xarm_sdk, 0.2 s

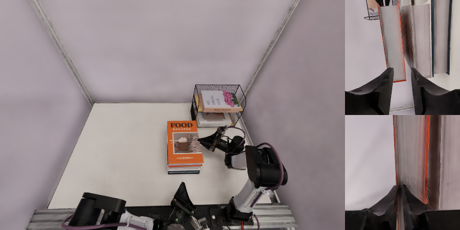R 339 -182 139, 54 84 -3, -5 -1 -100, 7. L 104 -75 124, 83 -54 -15, -12 9 -99, 28. Camera -68 1 836, 64 -4 -77, -2 -100 3
right.set_servo_cartesian([339.5, -182.0, 138.5, -91.7, 2.0, -32.8])
right.set_gripper_position(64)
left.set_servo_cartesian([103.9, -75.0, 123.5, -98.5, 0.3, -123.0])
left.set_gripper_position(273)

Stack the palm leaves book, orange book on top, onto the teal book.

right.set_servo_cartesian([339.4, -179.9, 127.3, -92.7, 0.7, -33.4])
right.set_gripper_position(18)
left.set_gripper_position(276)
